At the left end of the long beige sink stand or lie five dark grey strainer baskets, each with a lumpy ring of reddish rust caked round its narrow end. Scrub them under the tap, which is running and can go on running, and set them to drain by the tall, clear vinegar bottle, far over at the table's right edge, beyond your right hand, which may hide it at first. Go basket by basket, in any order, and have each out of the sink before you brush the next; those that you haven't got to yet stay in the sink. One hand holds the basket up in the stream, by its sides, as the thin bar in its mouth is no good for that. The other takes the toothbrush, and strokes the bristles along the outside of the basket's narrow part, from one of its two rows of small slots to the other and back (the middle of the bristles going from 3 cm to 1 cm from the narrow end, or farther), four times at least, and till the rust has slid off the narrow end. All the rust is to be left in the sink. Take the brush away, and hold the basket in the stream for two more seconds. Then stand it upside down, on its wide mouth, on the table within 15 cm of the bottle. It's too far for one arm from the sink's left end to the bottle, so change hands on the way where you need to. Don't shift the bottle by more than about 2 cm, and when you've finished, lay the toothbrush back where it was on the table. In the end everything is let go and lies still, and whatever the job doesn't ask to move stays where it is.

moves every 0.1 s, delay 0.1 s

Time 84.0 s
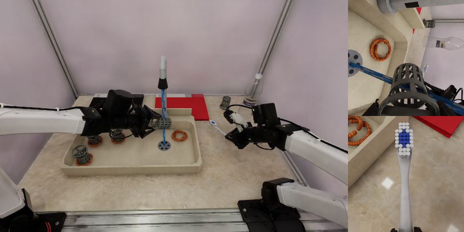C541 R561635371459571557577493564012 L488617373570550550541414529058

R499555476487492499490 L499504500
R495552476488492500490 L499504500
R495549475487493501490 L499504500
R495544475487494501490 L500504500
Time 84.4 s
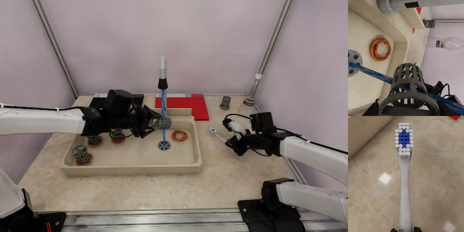C541 R563645371460572556575491565012 L488617373570550550541414529058

R496540474487494501490 L500504500
R496538473486494501490 L500504500
R496539471486494501490 L500504499
R497540470485494501490 L500504499
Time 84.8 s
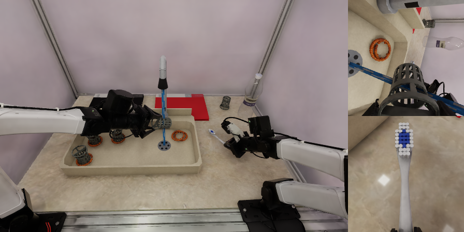C541 R562648372460571557575490565012 L488617373570550550541414529058

R497541469484495501490 L500503499
R497539469484495501490 L500503499
R497536468484495501490 L500503499
R497533468484495501490 L500503499
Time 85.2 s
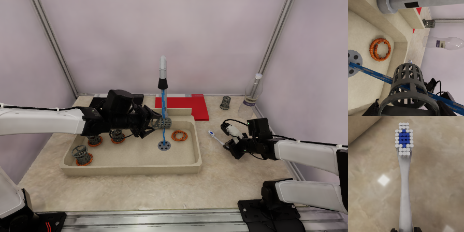C541 R562651372459571557575490565012 L488617373571550550541414529058

R497532467484495501490 L500503499
R497533467484495501490 L500503499
R497533466483495501490 L500503499
R498530468484495500490 L500503500
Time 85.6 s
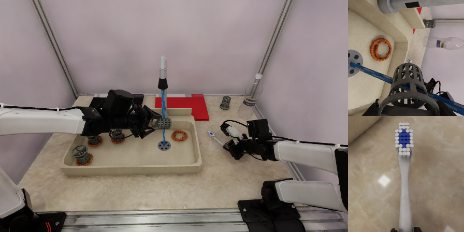C541 R562653371458572556574491566012 L488617373570551550542414529058

R499520476488496500490 L500502500
R500512484492498500490 L500502500
R500509488494499499490
R501506492496500499490
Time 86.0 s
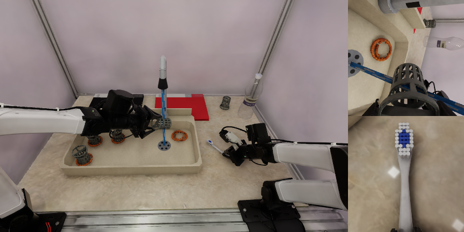C541 R562658366456576548572498569012 L488617373570551550542414529058

R501503496
R501503497
R501503496
R501503497
R501503497
R501502497
R501503497
R501502497
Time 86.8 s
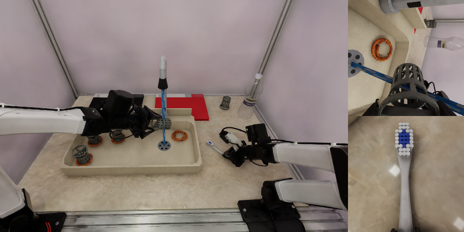C541 R562658365456577547572499569012 L488618373570551550542414529058

R501502498
R501502498
R501502498
R501502499
R501502498
R501502499
R501502498
R500502499499500500517
R500501499499500500517
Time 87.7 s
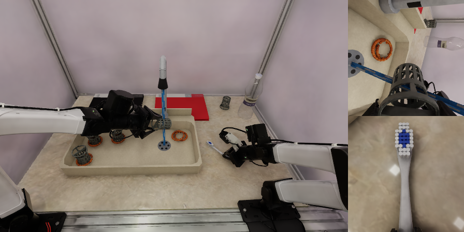C541 R562658365456577547572499570013 L488618373570551550542414529058

R500501500499500500515
hold
hold
hold
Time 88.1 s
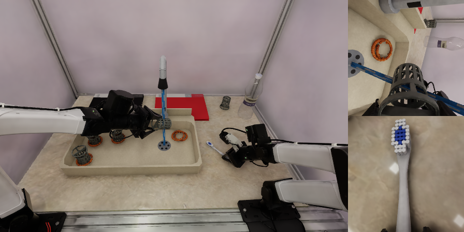C541 R562659364457578546572499569028 L488618373570551550542414529058

R499491501 L500500499
R499483501 L500499499
R497469501499500502500 L499499497501501498490
R494454504500500504500 L499498496501501497490
R493451511504500505500 L499498495501501497490
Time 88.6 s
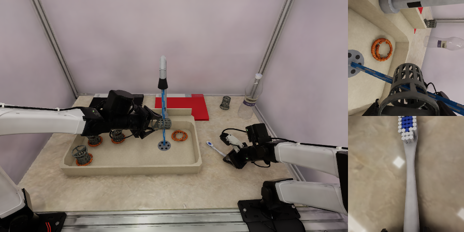C541 R563658361458581540572503569028 L488618373570551550542414529058

R484450513503501510500 L498497493503502495490
R476456508499502515500 L498494490504503493490
R467458506495503521540 L497490487505504490490
R462456508494504526540 L498482486507504488490
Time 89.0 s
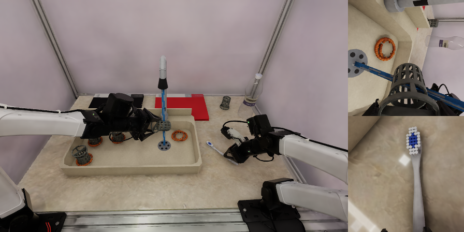C541 R560649360456582536574510567035 L487621372571551549542414529058

R459457509493505528540 L499475485509505485490
R458456509493505529520 L500473485509505484490
R456454509494505530514 L500474484509505484490
R456452510494505531500 L500475484509505484490
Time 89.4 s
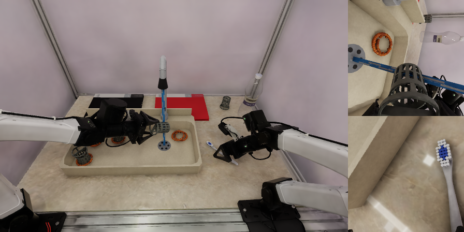C541 R552644357443578527574534558085 L486620368576543549536410524058

R455450512494505532500 L499475483509505483490
R454447514496505532500 L499474483509506483490
R453445515497505533500 L498473483509506483490
R453443515497505533500 L499472483508506482490
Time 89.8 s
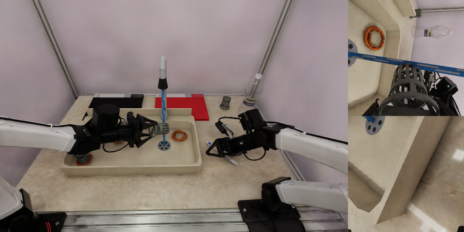C541 R542639354430569519569558544086 L485618364581533548528406517058

R454443514497506534500 L498472483508505482490
R455445511496505534500 L498473482508505482490
R456447509495505534500 L497473481508505483490
R458448507494505534500 L497472481508506482490
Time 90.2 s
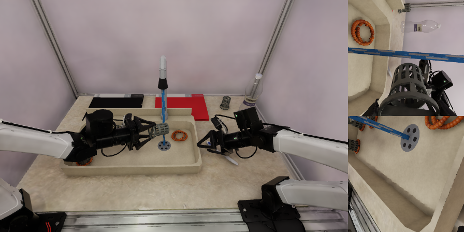C541 R531632354418554517557577530086 L485617361586522546519402511058

R458446507494505534500 L496472481508506482490
R459444506495505534500 L496472481508506482490
R461442506496505534500 L496475482508505484490
R465442507498506532500 L496479484506505486490
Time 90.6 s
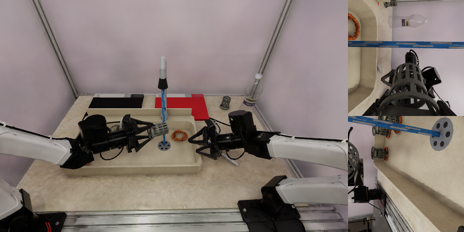C541 R520627352409539515540591512086 L484613357589509544508400504058

R472444509501507529500 L497483487505504489490
R477445510503506527500 L497488489503504491490
R482448510505506525500 L497493490502503493490
R484452509506505523500 L497497490501503495490
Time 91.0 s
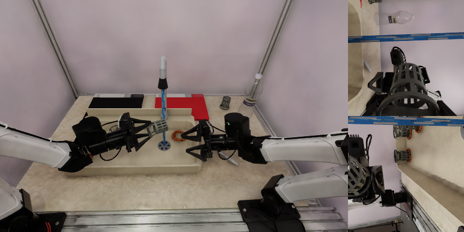C541 R512622351405525516526597499086 L484608355591499542500400498058

R487454507506504521500 L497499491500503496490
R489455506507504520500 L497499491500503496490
R492457506508504518500 L498500492500502496490
R492459504509503517500 L497501492499502497490
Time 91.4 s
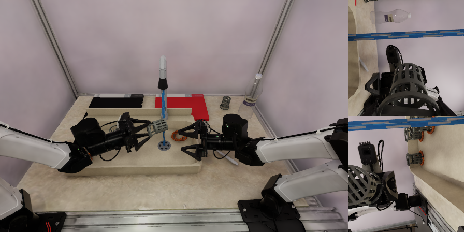C541 R508619352403518518517598493086 L484607355591496541497400497058

R492460504508503517500 L497501492499502497490
R492461504508503516500 L497500493499502497490
R495462504509502515500 L498499494500502497490
R498463504510502514500 L499498495500502497490
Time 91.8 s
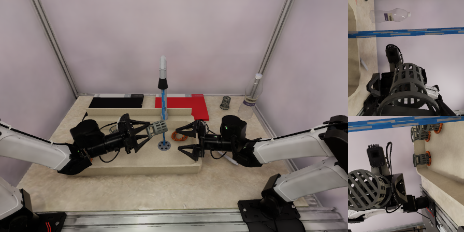C541 R506618351403514520512599490086 L483608354591495541496400497058

R499464504511502513500 L499499495
R499466504511501512500 L499501495
R499467503511501511500 L499501496
R499469503510501510500 L499500497
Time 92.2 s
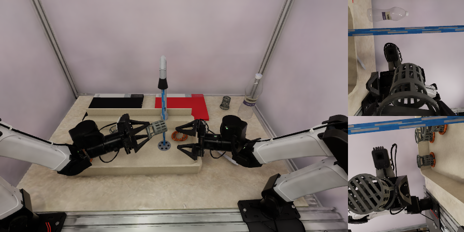C541 R506616352403511521510599491086 L483607353592494540494400497058

R500472502509501509500 L500500499
R500475502508500508500
R500478501507500507500
R500482501505500506500
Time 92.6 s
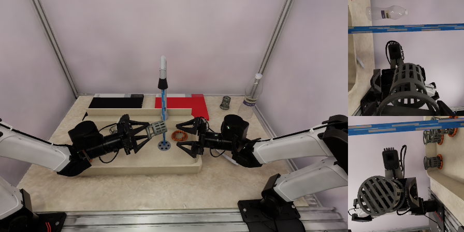C541 R506613352403506522505600495086 L483607352592493539493400497058

R500487500504500504500
R500492500502500502500
R500497501
hold
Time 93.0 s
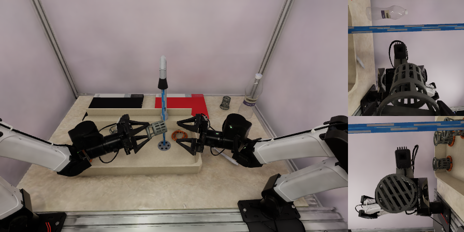C541 R506609352402501522501600499086 L483607352592493539493400497058

hold
hold
hold
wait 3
R499502500
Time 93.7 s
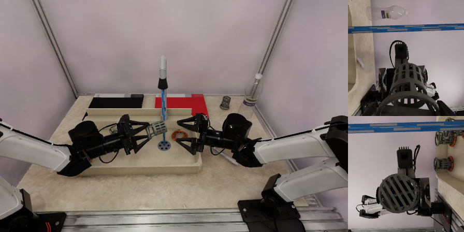C541 R506608352402500522500600500086 L483607352592493539493400497058

R499503500
R499503500
R500503500
R500503500
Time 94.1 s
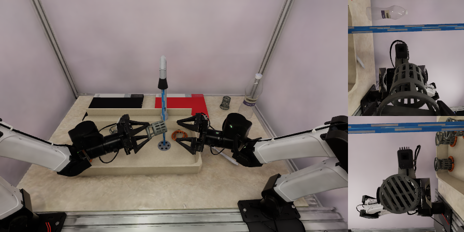C541 R506608352402500522500600499086 L483607352592493539493400497058

R500502500
hold
hold
hold
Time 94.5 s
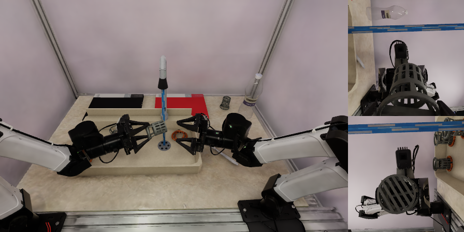C541 R506609352402501522501600499086 L483607352592493539493400497058

hold
R490495504
R480490509
R473490511
R472494508
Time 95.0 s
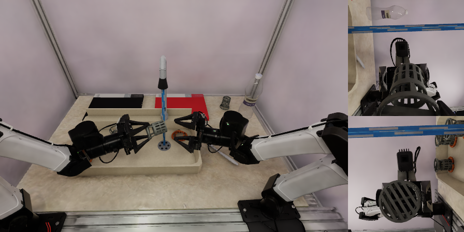C541 R502607354402501521501600499086 L483607352592493539493400497058

R482500504
R485501504
R486498505
R486496504
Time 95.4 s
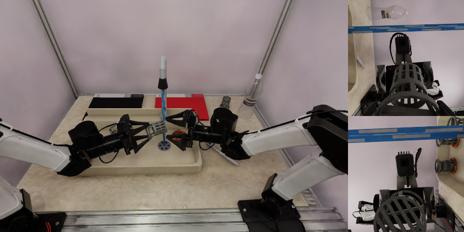C541 R496607356402503520502600498086 L483607352592493539493400497058

R487496503501502502500
R490495502502502503500
R490494503502502503500
R491492503502501503500
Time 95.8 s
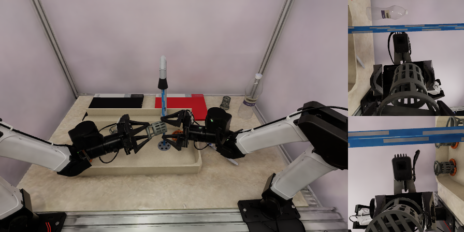C541 R492609356402504521504600497086 L483607352592493539493400497058

R490490502502501504500
R490490501502501504500
R492492500502501503500
R495493500502501503500
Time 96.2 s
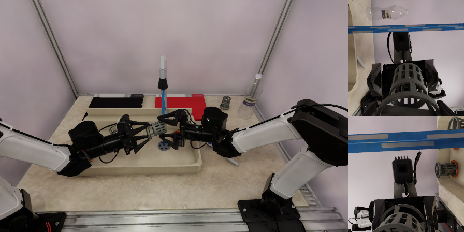C541 R489609357402504521503600497086 L483607352592493539494400497058

R498492500502502503500
R498492500502502503500
R498492500502501503500
R499492500502501503500
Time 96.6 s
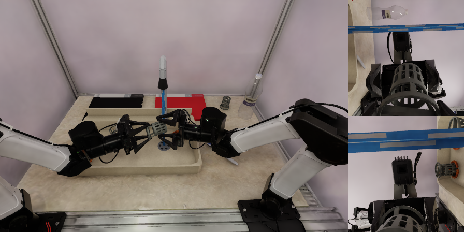C541 R488608357402504521503600497086 L483607352592493539494400497058

R499493500502501503500
R499495500
R499497500
hold
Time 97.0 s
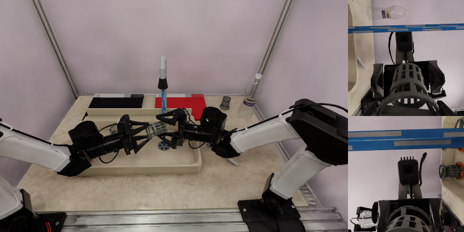C541 R488607357402501522501600499086 L483607352592493539494400497058

hold
hold
R501501500499500499460
R501501500499500499460
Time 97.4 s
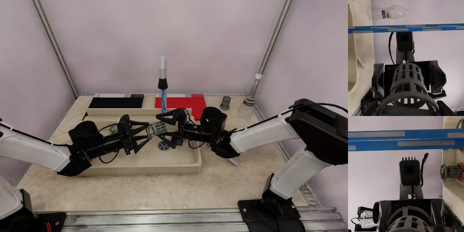C541 R488606357402500522500600500079 L483607352592493539494400497058

R501501500499500499460
R501500500500500500460
R500500500500500500460
R501500500500500500460
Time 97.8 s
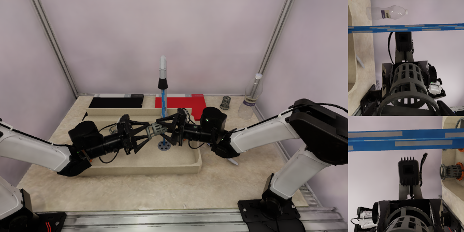C541 R488607357402501522501600499046 L483607352592493539493400497058

R501500500500500500460
hold
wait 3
L500500500500500500520
L500500500500500500520
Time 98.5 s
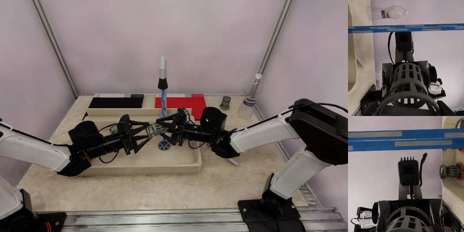C541 R488607357402501522501600499046 L483607352592493539493400497058

L500500500500500500519
hold
hold
hold
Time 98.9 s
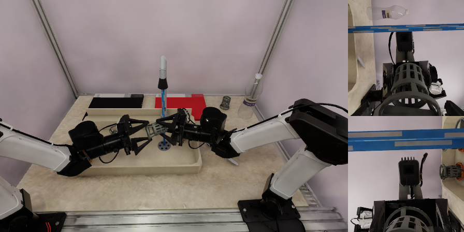C541 R488607357402501522501600499046 L483607352592493539494400498077

hold
R506500500500500499490 L493500498
R512501502500500498490 L487501495
R524503509500502492490 L477503495499499503500
R534508517500503487490 L469502493498499505500
R530509515501503488490 L472500496498499505500
R528517516500502484490 L476503503497499508500
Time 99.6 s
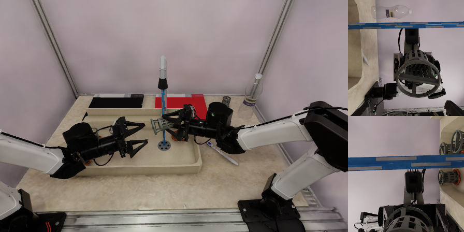C541 R495603362404503527503600500046 L478608350592496539496400499077

R524526518498501479490 L481512508494499513500
R524525519498501479490 L483518509493499515500
R528516525500502479490 L483514511492499517500
R529514523501501479490 L486509513493500517500
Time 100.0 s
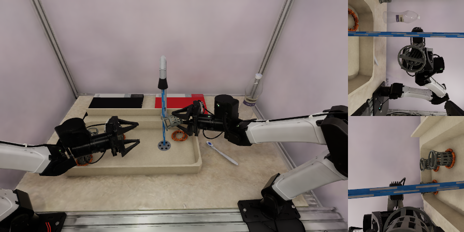C541 R503607370407518532518598499046 L473610352591507541506400505077

R527515520500501480490 L487505513493500516500
R529517521499501479490 L485508513493500516500
R529519520499501478490 L484512511492500518500
R528517519499500480490 L484511510492500517500
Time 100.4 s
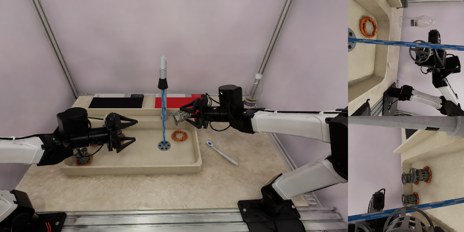C541 R512609379413533538535594498046 L469612356588523541520403513077

R529520522499501479490 L484508511492500517500
R530526523497501478490 L483508511492500517500
R528527521497501478490 L483508510493500516500
R531526523497502478490 L482511510492500517500
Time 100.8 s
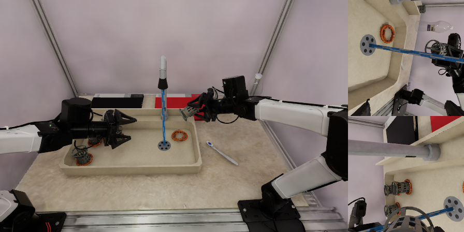C541 R521610388421546542549587498046 L466614361583539540534408521077

R533526524498503478490 L482516510490500518500
R531524523498503479490 L482516510490500517500
R533526525498504478490 L481515511491499517500
R534526525498503478490 L480515510491499518500
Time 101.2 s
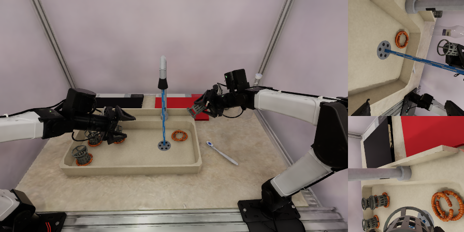C541 R530614396433558546563577495046 L462616364575554537546416528077

R533524525498503479490 L480513511491499517500
R535525526498504479490 L479512512491498518500
R535525526497504478490 L477513512491498518500
R533524524497504479490 L477513510491498518500
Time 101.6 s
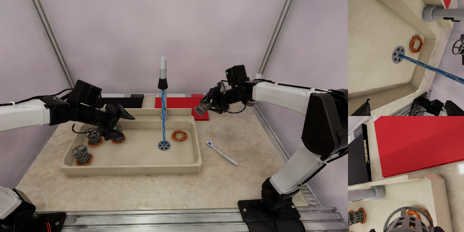C541 R539618405446568549575565492046 L459619368566568532558426535077

R535525525497504479490 L476513510491498518500
R537526525498504478490 L475513510491497519500
R535525524498504479490 L476511510491498518500
R536526526498504479490 L475511510491497518500
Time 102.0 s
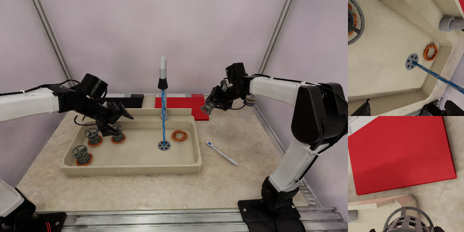C541 R548623414461576552585552488046 L455622372555579528567439542077

R537526526498505478490 L474511509490497519500
R536525526498505479490 L474511508490497518500
R538525526498505479490 L474511508490498519500
R538525526497505479490 L472512508489498519500
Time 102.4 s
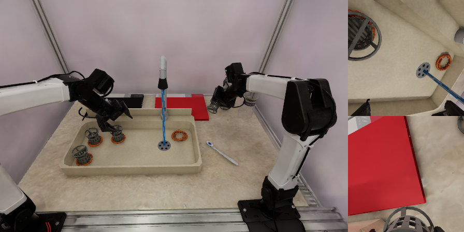C541 R557628423477581555592537484046 L452624376542588522574453547077

R537524526497505479490 L472511507490498519500
R538526526497505479490 L471510507489497519500
R538527525497505478490 L470510505489497520500
R537527523497505479490 L471508505489497519500
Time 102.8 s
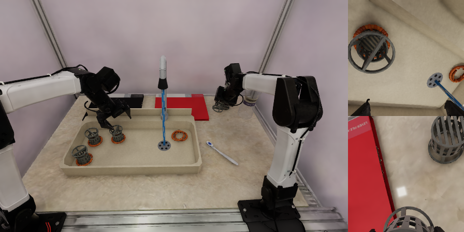C541 R566634432494583556595521479046 L448627380528595516580468551077

R532527519498505482490 L471508503489498518500
R525526514498504486490 L472507500490498516500
R520523511499503489490 L473506499491498515500
R516520511500502491490 L475504497492498513500
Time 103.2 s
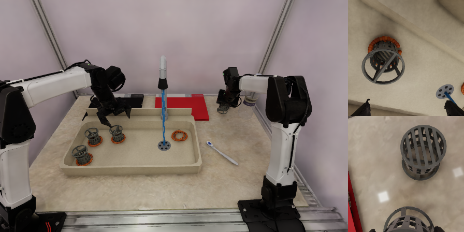C541 R573641437507584554597508475046 L445629384515598509582482554077

R514517510500501492490 L478503498493498511500
R512513508500501493490 L480502497494499509500
R510514505499501494490 L481501497495499508500
R508515504499501495490 L482501497495499507500
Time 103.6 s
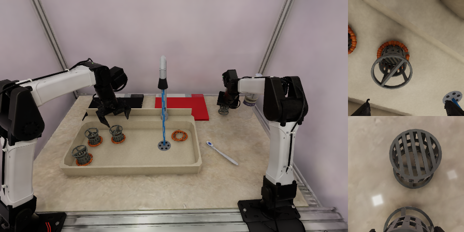C541 R576644439511583555597504474046 L443630385508599506583490555077

R507517503499501496490 L483500498495498507500
R507519501498501496490 L483501499495498507500
R507520500498501496490 L483502499495498507500
R507520498497500496490 L483501497495498506500
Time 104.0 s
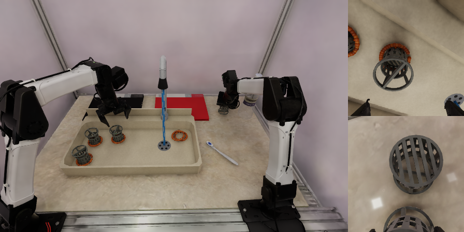C541 R576645441512581557596504474046 L442630385506600505583493555077

R507520496496500496490 L484500496496499505500
R507520495495500496490 L485499496497499505500
R507520494495501496490 L486499497497499504500
R507520493495501496490 L486499497497499504500
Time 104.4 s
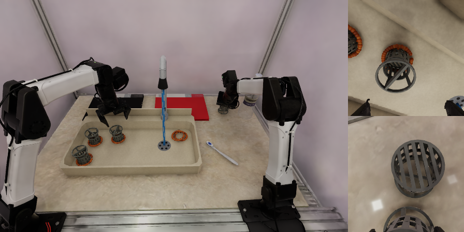C541 R576645442512581558597504474046 L441631385504600503583495556077

R507519494495501496490 L488499497497499503500
R507517494496501497490 L492500498498499503500
R505512496497500498490 L497501498
R503505497
